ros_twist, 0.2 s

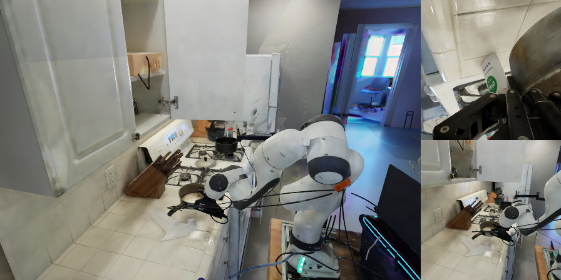R 457 -100 108, 30 -66 -68, 95 12 30, 6. Camera 174 876 816, 25 -90 -37, -96 -27 0

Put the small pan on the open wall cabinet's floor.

twist: {linear: {x: -0.017, y: -0.016, z: 0.271}, angular: {x: 0.03, y: -0.01, z: 0.21}}
gripper: {position: 0.000}
